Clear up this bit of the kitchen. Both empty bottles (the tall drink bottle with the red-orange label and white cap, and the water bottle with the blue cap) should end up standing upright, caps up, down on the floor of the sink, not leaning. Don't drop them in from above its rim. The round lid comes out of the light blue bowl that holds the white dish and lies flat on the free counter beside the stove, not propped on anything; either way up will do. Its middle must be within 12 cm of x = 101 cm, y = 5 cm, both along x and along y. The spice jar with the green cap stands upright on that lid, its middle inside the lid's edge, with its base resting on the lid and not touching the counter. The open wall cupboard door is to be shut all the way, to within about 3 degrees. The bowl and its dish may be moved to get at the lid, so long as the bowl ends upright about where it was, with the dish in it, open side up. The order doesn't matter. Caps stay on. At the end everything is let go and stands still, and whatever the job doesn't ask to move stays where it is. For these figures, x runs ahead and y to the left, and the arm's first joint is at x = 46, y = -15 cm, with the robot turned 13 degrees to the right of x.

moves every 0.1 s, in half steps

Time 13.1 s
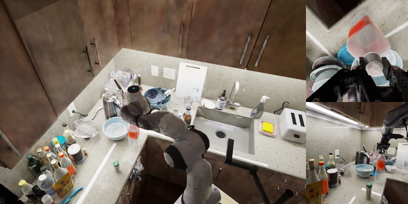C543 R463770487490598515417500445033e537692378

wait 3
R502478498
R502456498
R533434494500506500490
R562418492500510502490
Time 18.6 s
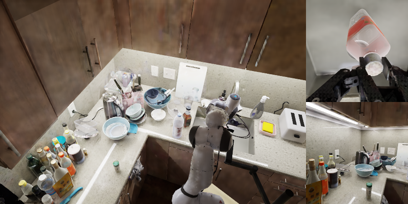C543 R641808514507599516408500539033e572712409

R492502497
R494502497
R494502497
R496502497
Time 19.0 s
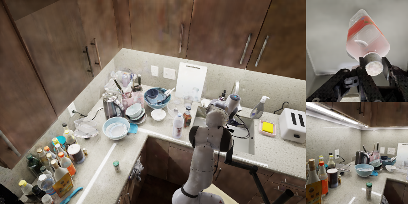C543 R641808514507598516408500539033e572712408

hold
hold
hold
R498502498498502500534
R498502498498502500534
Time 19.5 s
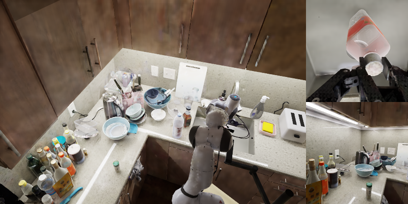C543 R640808514507598516408500539033e572712408

R498502498498502500534
R500500498498502500532
R502496500500502500524
R506492503500502498515
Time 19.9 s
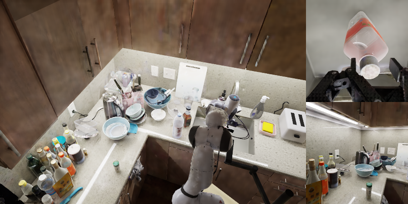C543 R640809513506599515408500539063e572712408

R506492503500502498507
R506492503
R506492503
R506492503
